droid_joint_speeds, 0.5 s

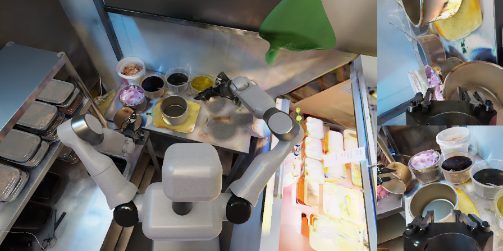R joints -115 -55 66 74 108 -18 -45, 637 -77 231, 27 72 -64, 85 -49 -20, 33. L joints 104 64 -27 -122 -54 25 -47, 581 298 133, 91 2 -40, -39 32 -86, 43. Camera -148 -21 1243, 50 -1 -86, -2 -100 0

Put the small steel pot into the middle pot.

[0.14, 0.14, -0.04, 0.16, -0.06, 0.01, -0.01, 0.61, 0.01, 0.10, 0.05, 0.00, -0.09, -0.08, -0.06, 1.00]
